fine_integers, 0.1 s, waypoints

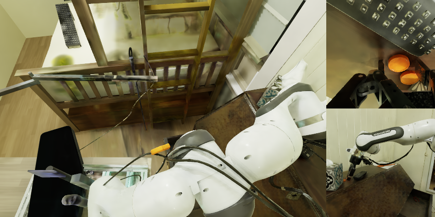R 733 380 269, 14 34 -93, -93 37 -1, 51. Camera 154 9 950, 0 56 -83, 100 0 0
73346,38040,26912,-15833,23284,2895,5064

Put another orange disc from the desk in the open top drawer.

73345,38194,27058,-15795,23228,3044,5050
